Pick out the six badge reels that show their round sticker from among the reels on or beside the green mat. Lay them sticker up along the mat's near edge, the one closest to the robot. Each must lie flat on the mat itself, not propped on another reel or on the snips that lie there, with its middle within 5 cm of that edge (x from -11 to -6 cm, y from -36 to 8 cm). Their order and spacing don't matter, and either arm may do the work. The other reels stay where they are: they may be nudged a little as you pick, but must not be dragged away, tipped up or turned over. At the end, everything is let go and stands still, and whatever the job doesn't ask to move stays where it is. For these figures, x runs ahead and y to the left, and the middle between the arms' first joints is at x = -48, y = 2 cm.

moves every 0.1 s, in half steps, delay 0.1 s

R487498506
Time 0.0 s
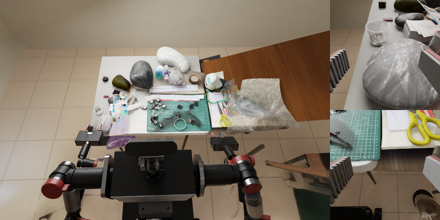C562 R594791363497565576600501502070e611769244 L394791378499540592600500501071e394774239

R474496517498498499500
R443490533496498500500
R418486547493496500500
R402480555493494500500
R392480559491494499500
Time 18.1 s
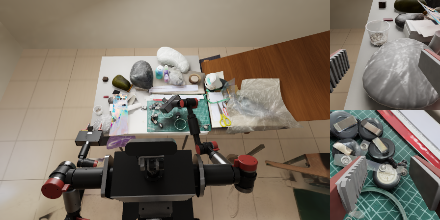C562 R505805424462582544569493572041e560764329 L394791378499540592600500501071e394774239

R501518498
R500510500500498500483
R500502500500498500483
R502500501500500500491
R502500501498500499494
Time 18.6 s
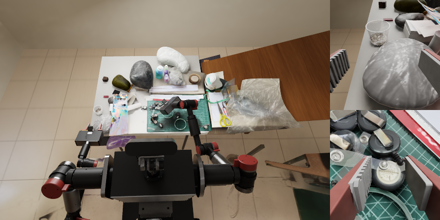C562 R505808424461581543568494573030e560765328 L394791378499540592600500501071e394774239

R500500500498500499494
R500500500500502500495
R500500500500500500505
hold
hold
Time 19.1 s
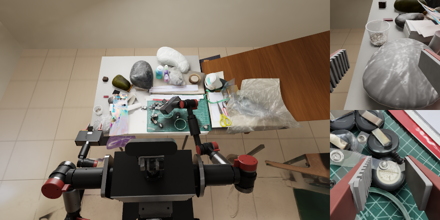C562 R505808424462582543568494573030e560765329 L394791378499540592600500501071e394774239

R504496493
R507492488
R507486488
R507482488
R504478493
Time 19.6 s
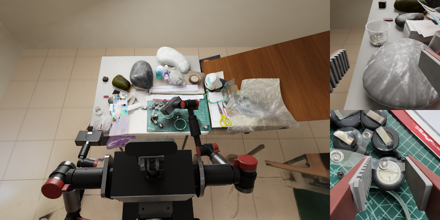C562 R506806422461582543568494573030e561766327 L394791378499540592600500501071e394774239

R501474498
R499474474502500501500
R500476449502500504500
R501490412502500508500
R501500386503500514500
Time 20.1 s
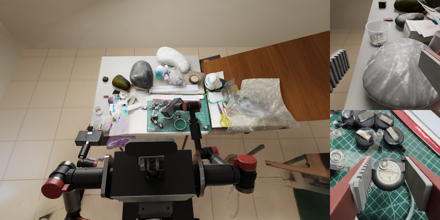C562 R508800414460581544568494573030e561769320 L394791378499540592600500501071e394774239

R501506374502498515500
R502504373503498514500
R501514398503500511500
R500524423500500507500
R501534456
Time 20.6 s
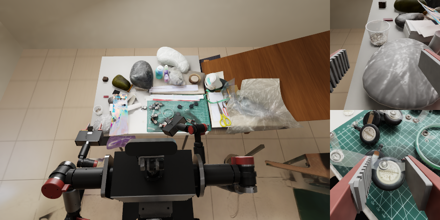C562 R507801384451574546568500573030e563779291 L394791378499540592600500501071e394774239

R501540487
R501530498
R501520498
R500510500502500501514
R500502500502500501512
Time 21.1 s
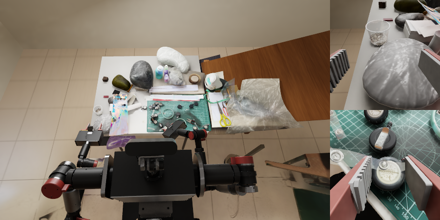C562 R508808380450573547569500573033e566781284 L394791378499540592600500501071e394774239

R500500500500500500505
hold
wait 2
R500488500
R500478500
R494462506498492499500
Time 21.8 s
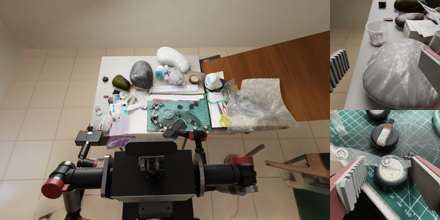C562 R508807380450573546568501573042e566780286 L394791378499540592600500501071e394774239

R491450511497484498500
R476458532495464497500
R462472552490448497500
R461476561490444494500
R461480561491442492500
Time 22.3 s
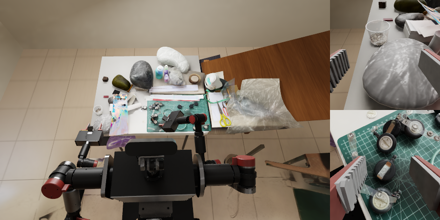C562 R501798387441577524542504591042e565775311 L394791378499540592600500501071e394774239

R459482564492442490500
R457482568493444491500
R468494553496466495500
R477510538498484496500
R490520517499492497500
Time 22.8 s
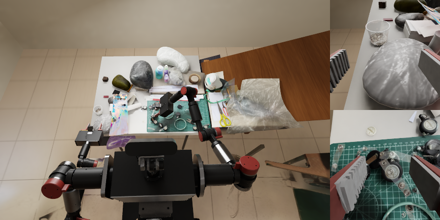C562 R491797403442581492499509600042e563751345 L394791378499540592600500501071e394774239

R498516503
R501510498
R500502500
hold
hold
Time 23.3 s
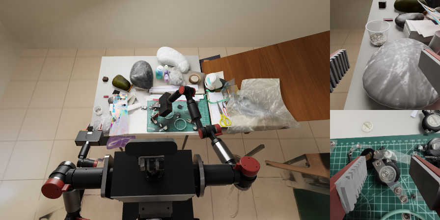C562 R490800404443582490496509600042e562747347 L394791378499540592600500501071e394774239

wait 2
R499512497
R499524497
R499526497
R500522500
R500518500
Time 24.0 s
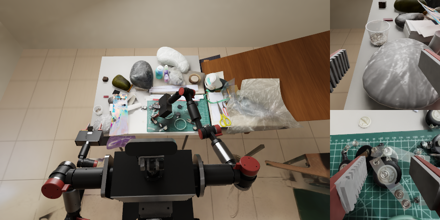C562 R490803404443582491496509600042e562748347 L394791378499540592600500501071e394774239

R500516500
R500510500500500500482
R500502500500500500482
R500500500500500500491
R500500500500500500494
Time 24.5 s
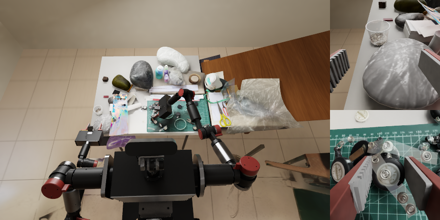C562 R490806404443582491496509600030e562748347 L394791378499540592600500501071e394774239

R500500500500500500494
R500500500500500500495
R500490500500500500505
R500480500
R502468497
R505458496
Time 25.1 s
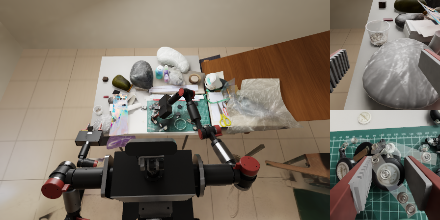C562 R490804403443582490496509599030e562749346 L394791378499540592600500501071e394774239

R526470480502504497500
R544484466504508493500
R566500444504510489500
R584508429507514485500
R588512427508514484500
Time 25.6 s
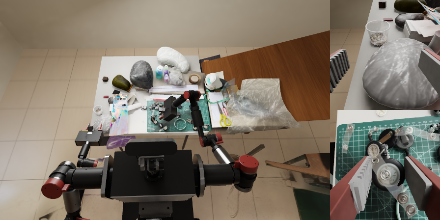C562 R501797394448585497503505600030e566760337 L394791378499540592600500501071e394774239

R587512429505514484500
R564522447503510488500
R542534465502506492500
R520538482
R508536495
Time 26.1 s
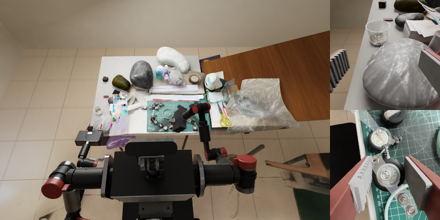C562 R518803380458590505513500599030e573773323 L394791378499540592600500501071e394774239

R503526499
R500518500
R500510500500500500514
R501502498500500500512
R500500500500500500505
